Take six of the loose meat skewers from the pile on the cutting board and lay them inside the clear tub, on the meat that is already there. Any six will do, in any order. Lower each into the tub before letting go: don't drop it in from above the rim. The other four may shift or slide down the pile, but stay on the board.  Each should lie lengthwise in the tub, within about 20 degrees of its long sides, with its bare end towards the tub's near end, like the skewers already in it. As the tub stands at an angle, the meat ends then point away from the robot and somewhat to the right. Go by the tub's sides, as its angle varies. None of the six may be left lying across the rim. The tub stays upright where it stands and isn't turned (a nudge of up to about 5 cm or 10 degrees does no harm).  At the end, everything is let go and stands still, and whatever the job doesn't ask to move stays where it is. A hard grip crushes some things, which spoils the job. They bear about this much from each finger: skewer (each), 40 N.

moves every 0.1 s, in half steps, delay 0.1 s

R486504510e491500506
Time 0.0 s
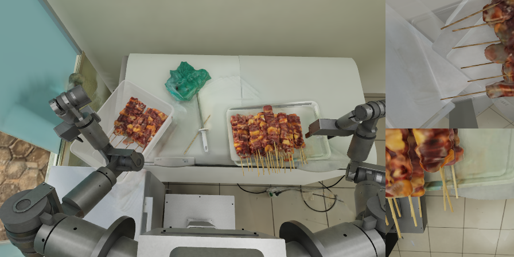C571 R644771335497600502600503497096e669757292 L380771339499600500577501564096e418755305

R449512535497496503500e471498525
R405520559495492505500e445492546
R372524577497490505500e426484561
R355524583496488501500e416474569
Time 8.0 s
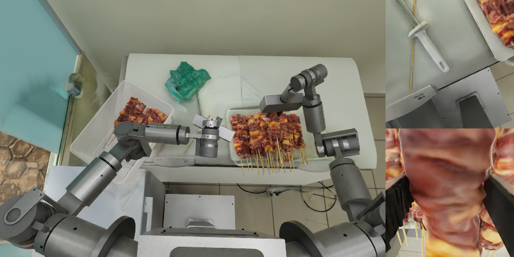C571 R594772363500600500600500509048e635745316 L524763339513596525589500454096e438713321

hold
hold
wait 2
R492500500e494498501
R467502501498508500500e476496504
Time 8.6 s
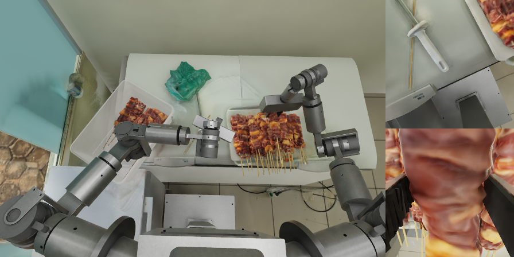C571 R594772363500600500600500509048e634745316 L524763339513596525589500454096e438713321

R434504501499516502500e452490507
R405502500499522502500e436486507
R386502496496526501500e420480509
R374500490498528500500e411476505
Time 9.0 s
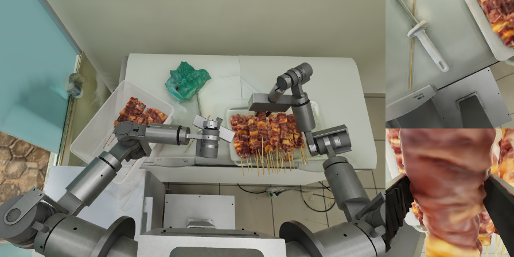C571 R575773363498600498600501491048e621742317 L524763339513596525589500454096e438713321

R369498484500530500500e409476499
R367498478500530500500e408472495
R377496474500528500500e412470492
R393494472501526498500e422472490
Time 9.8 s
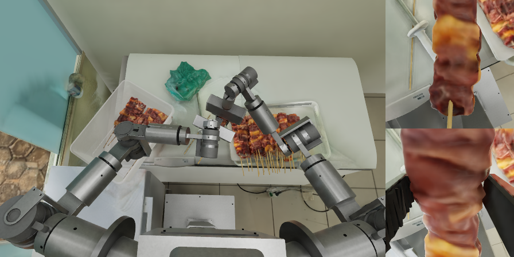C571 R532772354500600500589500455048e592732315 L524763339513596525589500454096e438713321

hold
hold
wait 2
R501488498 L500512500499500502495
R503476497 L498524500499500502495
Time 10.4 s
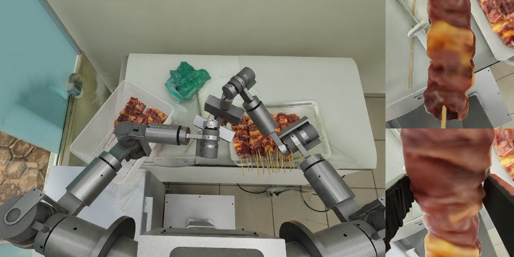C571 R532772354500600500589500455048e591732314 L524763339512596524589500454095e438713321

R502474500 L500526498500500500490
R500484500 L500516498500500500490
R500494500e485506487 L500506500500500500490
Re487508487 L500502500500500500490e496492507
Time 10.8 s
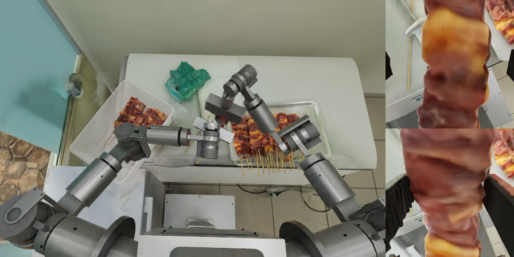C571 R533768354501600500589500455048e590730315 L524767339512596524589500454080e438715320

R497500497 L498502500500500500490e496492507
L499500502502500500490
L500500500500500500490
L500500500500500500490
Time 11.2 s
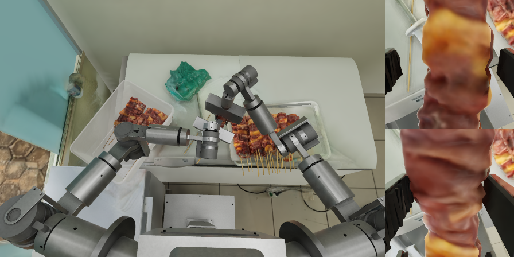C571 R533768354500600500589500455048e589731314 L524768339512596524589501455066e438714321

L500500500500502500490
L500500500500500500490
L500500500500500500490
L500500500500500500490
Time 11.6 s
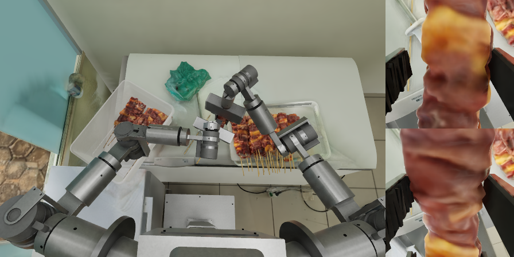C571 R533768354500600500589500455048e589731314 L524768339512596524589500454051e438714321

L500500500500500500490
R500488500500500500515 L500488500500500500490
R500476500500500500515 L500476500500500500490
R499450502 L500466500500500500490
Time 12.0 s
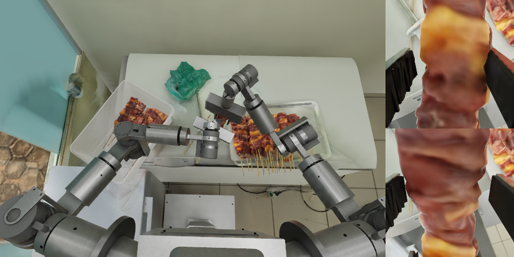C571 R533765354500600500589500455062e588728315 L524765339512596524589501454047e438713321

R501428504 L500458500500500500495
R502422510e475458506 L502458500500500500495
R503420512e447462484 L502458500500500500495
R499454504 L502474501500500498505e498472509
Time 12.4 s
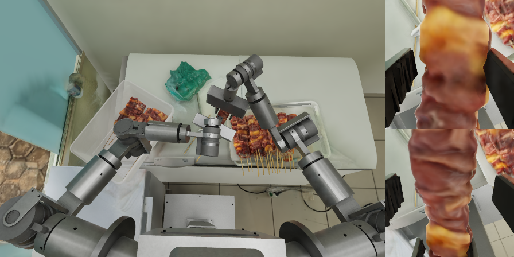C571 R534749356501600500589499455062e584722316 L524756339511596524589501454047e439708322

R493490497 L502494501e496484507
hold
hold
hold
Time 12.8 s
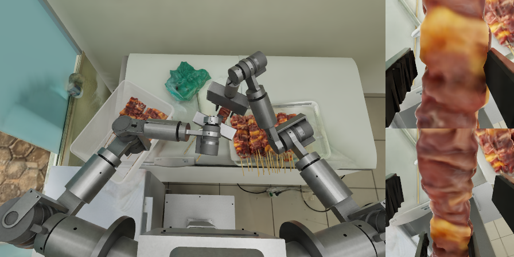C571 R533747356500600500589500455062e581720314 L524755339512596524589500454047e437706324

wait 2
L493502504e493502504
L471510517498502499500e471510515
L444520534495502497500e439522529
L416528546493502497500e410530538
L391532552491504496500e384536540
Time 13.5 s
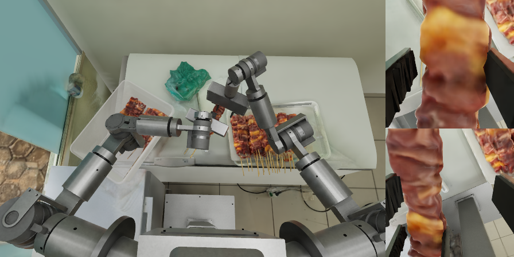C571 R533747356500600500589500455062e581720314 L513759345514597521588497453047e424710328

L371534553492504494500e358542535
L349534550494502493500e337542524
L335532543495502495500e326538510
L330526530497504495500e322534493
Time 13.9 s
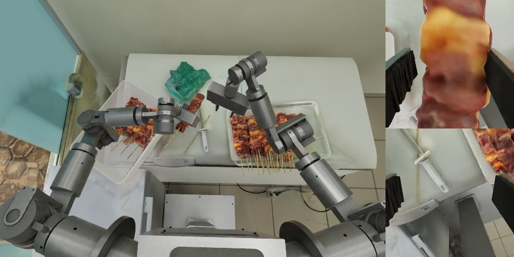C571 R533747356500600500589500455062e581720314 L482766356520597515586490450047e392718333

L329520516499502494500e322528476
L334514502501502496500e331518462
L344510492503502497500e343508453
L365504485504502499500e366502447
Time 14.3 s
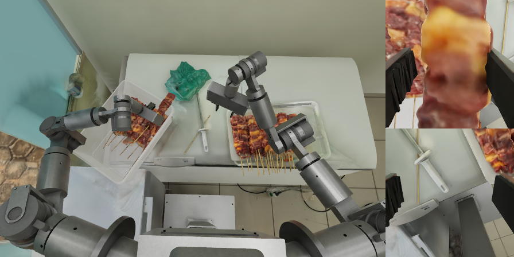C571 R533747356500600500589500455062e581720314 L446769356524596515585487448047e358723327

L391500482504502501500e396498452
L420500482e423496461
L454500488e455496476
L483500496e484498492
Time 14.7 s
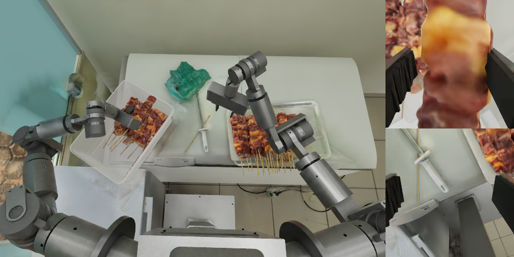C571 R533747356500600500589500455062e581720314 L429769353524596517584489447047e340722319

hold
hold
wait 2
L504516501500502498500e497506495
L517558502498500492500e493524481
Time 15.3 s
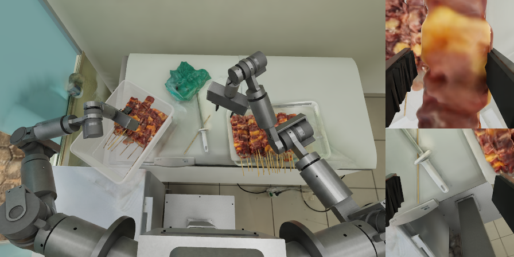C571 R533747356500600500589500455062e581720314 L429770353524596517584488447047e338723318

L524606498497496488500e488542468
L522638489497498488500e484550457
L513642478498500490500e483548455
L504624472498500492500e486540458
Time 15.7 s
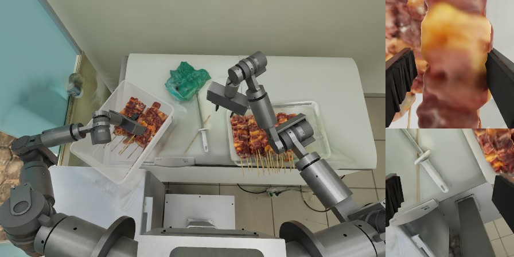C571 R533747356500600500589500455062e581720314 L435796352534593517583479448047e335731311

L499578478e490524474
L497532488e498508490
L499506496
hold
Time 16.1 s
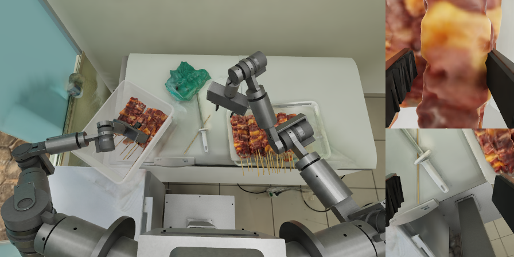C571 R533747356500600500589500455062e582720315 L435806349535592516582477448047e334735306

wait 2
R510508508500498502500e514510505
R539530526503490503500e547530516
R578558543507482504500e592556524
R611584546509474504500e631576525
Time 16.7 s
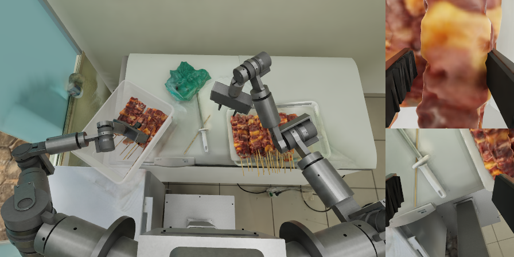C571 R542754361497600503593504463062e593727316 L435806349535592516582477448047e333735306

R634602530506466499500e658580516
R649614504503460495500e673576500
R651618477499460494500e677570483
R637608453494462491500e656552472
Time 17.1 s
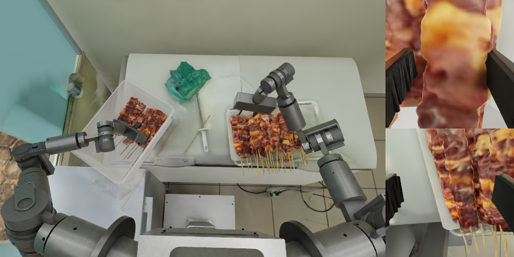C571 R571777362496600504600504493062e624742317 L435806349535592516582477448047e333735306

R609584450492468492500e625534471
R567550464493482496500e575518478
R527518485e529508491
R506504499
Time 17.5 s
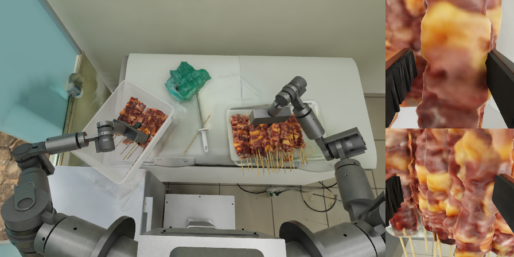C571 R586789354500600499600500509062e644748313 L435806349535592516582477448047e333735306

hold
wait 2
R501506496
R500510492
R500510490
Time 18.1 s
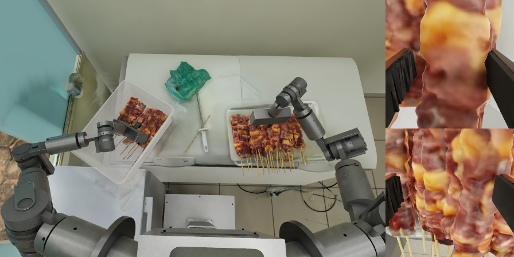C571 R586790353500600499600501509062e644749312 L435806349535592516582477448048e333735306

R500508492
R501508494e489516486
R499508494e488518484
R496506493
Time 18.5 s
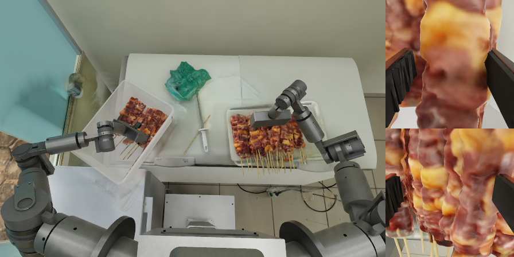C571 R586792352500600500600500508062e644751310 L435806349535592516582477448048e333735306

R499506494
R501506496
R501504496
R499504496
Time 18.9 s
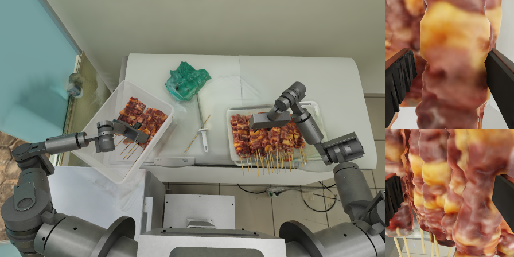C571 R586793351500600499600500509062e643752309 L435806349535592516582477448048e333735306

R500504498e491510490
R501504498e491512490
R499504494
R499504496
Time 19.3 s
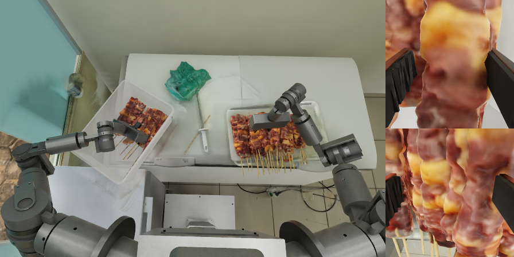C571 R586794350500600499600500509062e643754308 L435806349535592516582477448048e333735306

R500504498
R500502498
R500502498
R500504500
R500504500
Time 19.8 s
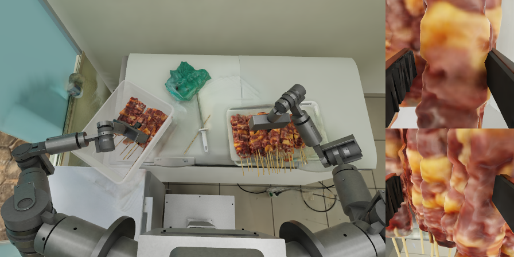C571 R586794350499600500600501509062e643754307 L435806349535592516582477448048e333735306

R500506500
R500506500e492508492
Re492508494
hold
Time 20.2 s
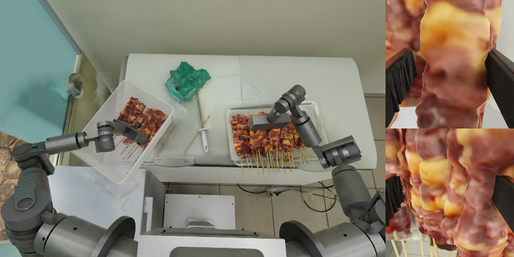C571 R586795350500600500600500509062e642755306 L435806349535592516582477448048e333735306

hold
hold
R494500499
R489500498
R487500499
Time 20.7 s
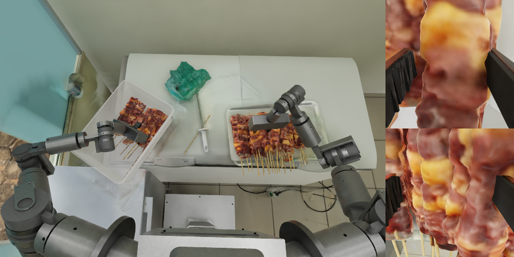C571 R585795350500600500600500509063e641755306 L435806349535592516582477448048e333735306

R487500499
R489500498
R489500498
R487500499
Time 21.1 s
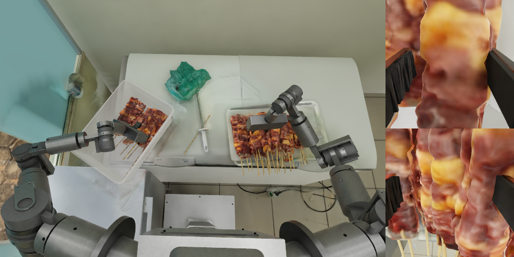C571 R582795349500600500600500509063e639755307 L435806349535592516582477448049e333735306

R487500499
R494500499
hold
R498488500
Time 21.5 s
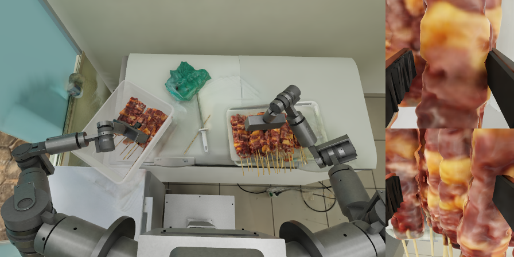C571 R581795349500600500600500509063e638755307 L435806349535592516582477448049e333735306

R498476500
R523464519502500500495
R546458540502500500495e514480517
R529476528500500500494e506490509
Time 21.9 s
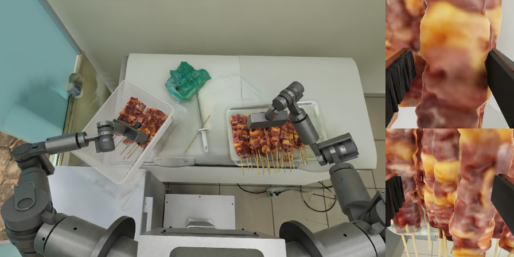C571 R586788353500600500600500509060e639753309 L435806349535592516582477448049e333735306

R503494505500500500494
hold
hold
hold
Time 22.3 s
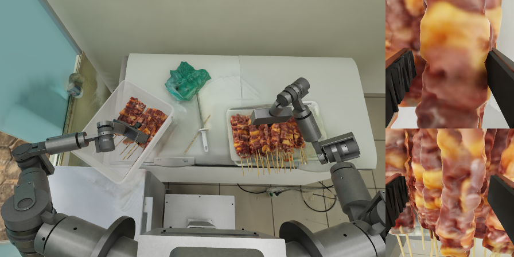C571 R586787354500600500600500509056e639752310 L435806349535592516582477448049e333736306

hold
R504512501 L500502500
R508524500 L500504500
R510526500498498500500 L500506500500502500500
R508526500 L500506500
R506518499 L500504500
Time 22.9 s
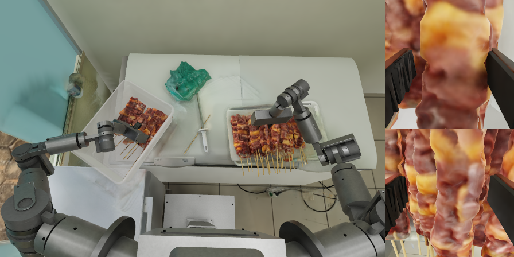C571 R588792354500600500600500510056e641753308 L435807349535592516582477448049e334736306

R504520499 L500506500e504516489
R502526500 L500508500e505520486
R501524498 L502510500
R500518500 L502510500
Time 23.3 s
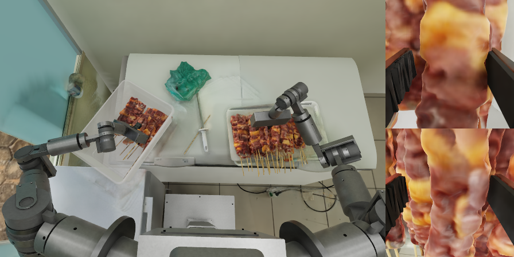C571 R588797354500600500600500510056e642755307 L434809349535592516582477448049e334738304

R500510500 L500512500500502498500
R500504500500500500495 L500508500500502498516
R500500500500500500495e494506493 L500502500500500500516
R502498500500500500490e494506493 L500500500500500500505
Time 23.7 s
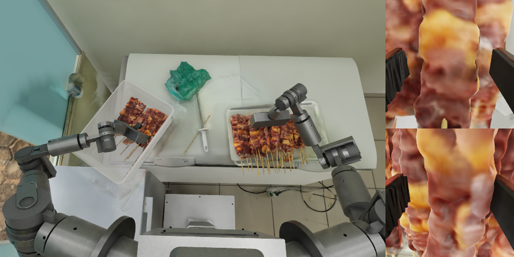C571 R588798354500600500600500510053e642756306 L435810349536592515582477447062e334739304

R500500498500500502495 Le505510495
R500500500500500500490 Le505510495
R500500500500500500495
R500500500500500502490
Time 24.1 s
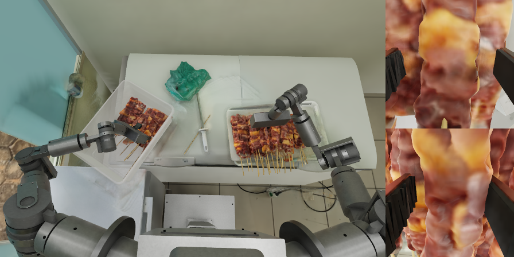C571 R588798354500600500600500510043e641756306 L435810349536592515581477447064e334739303

R502500500500500500495
R500472500500500500490 L504464507499500502500
R498444500500500500495 L509428512
R484438502502500500490 L501408522504500507500
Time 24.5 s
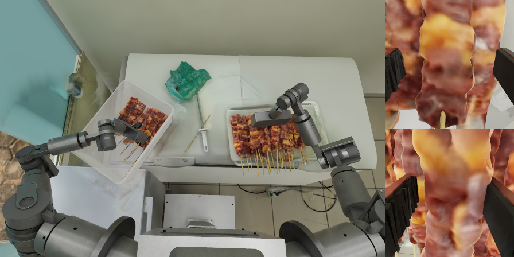C571 R589793354500600499600500510041e639754308 L435803350535593514582477447064e336737307

R470438503500500500495 L487402524506500515500
R449438502500500502495 L487400524508500519500
R433438501502500501495 L489400525510500518500e541476544
R426436501500500500505 L489400525508502517500e543476543
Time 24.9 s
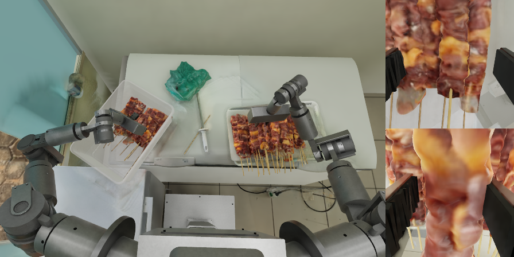C571 R580781354500600500600500510040e632749313 L432784354523596519584490446064e341731315

R424434501 L489400523508502517500
R455462502e448482508 L495442515506500509500
R490492500e480502494 L503486503
hold
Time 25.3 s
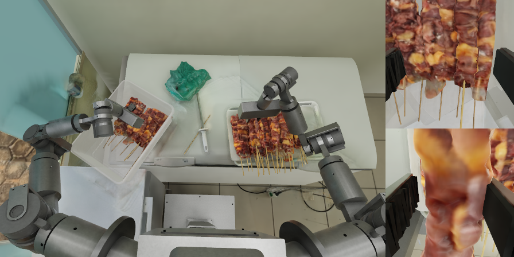C571 R569771355500600500600500509041e620743317 L430769358514596523584500446064e347725322

hold
hold
L509500502e509502504
L538502505498498499500e534504515
L576506509495498497500e568504527
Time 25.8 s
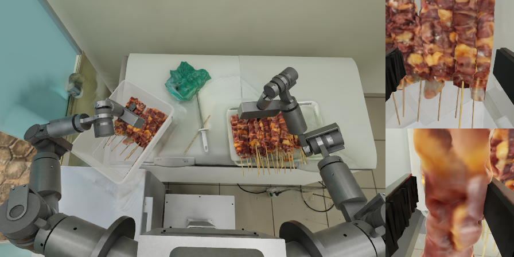C571 R569771354500600499600500509042e619743317 L434769358515596522584499446064e353726324

L609506509495498497500e598504534
L637504505496496499500e626500536
L659502495496496499500e647494531
L669498485498496499500e659488520
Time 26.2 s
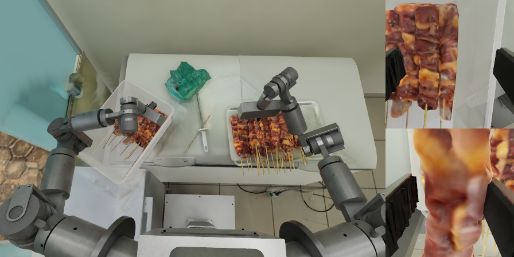C571 R569771354500600499600500510042e619743317 L462771359515597519586496449064e378725330

L676492471500496500500e668482506
L675486457e671474493
L668480446502498501500e665468478
L652476440505496503500e652466466
